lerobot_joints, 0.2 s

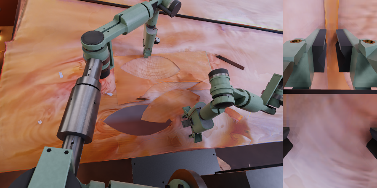R joints 151 -109 -134 -85 40 123 -14, 233 13 -21, 7 -1 -100, 99 13 7, 75. L joints 7 87 -13 -41 -81 84 40, 626 158 16, 3 2 -100, -100 1 -3, 11. Camera 38 296 755, 43 -11 -89, -11 -99 6
{"right_j1.pos": 151.0, "right_j2.pos": -108.5, "right_j3.pos": -134.4, "right_j4.pos": -85.0, "right_j5.pos": 39.9, "right_j6.pos": 122.8, "right_j7.pos": -13.5, "right_grip.pos": 100, "left_j1.pos": 7.1, "left_j2.pos": 86.9, "left_j3.pos": -13.3, "left_j4.pos": -40.5, "left_j5.pos": -80.5, "left_j6.pos": 84.0, "left_j7.pos": 40.4, "left_grip.pos": 15}

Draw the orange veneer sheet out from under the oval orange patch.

{"right_j1.pos": 150.9, "right_j2.pos": -108.6, "right_j3.pos": -134.3, "right_j4.pos": -85.0, "right_j5.pos": 39.8, "right_j6.pos": 122.8, "right_j7.pos": -13.6, "right_grip.pos": 100, "left_j1.pos": 6.9, "left_j2.pos": 86.8, "left_j3.pos": -13.2, "left_j4.pos": -37.9, "left_j5.pos": -81.4, "left_j6.pos": 83.9, "left_j7.pos": 43.1, "left_grip.pos": 11}
